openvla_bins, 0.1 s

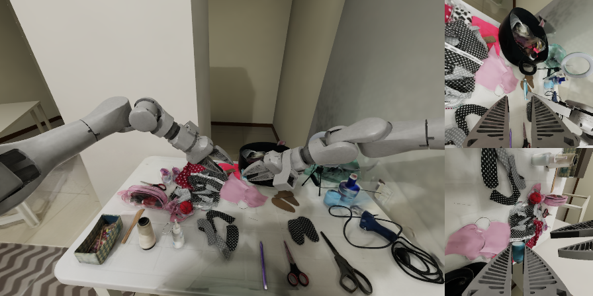R 99 108 703, -63 34 70, -71 -62 -34, 22. L 12 70 682, 66 49 56, 74 -56 -38, 46. Base. Camera 616, 1 -87 -49

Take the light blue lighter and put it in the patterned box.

128 128 128 128 128 128 0 131 133 129 126 128 129 102 128 128 128
